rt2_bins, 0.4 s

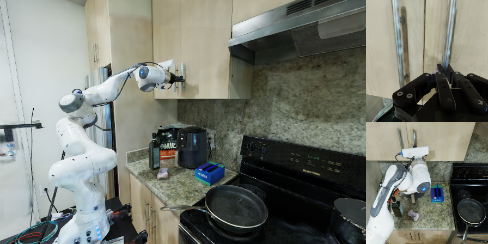R 626 124 717, 97 23 0, 23 -97 3, 13. Camera -55 -735 576, 62 77 -15, 78 -63 1

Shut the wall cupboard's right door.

0 128 128 128 128 128 128 254
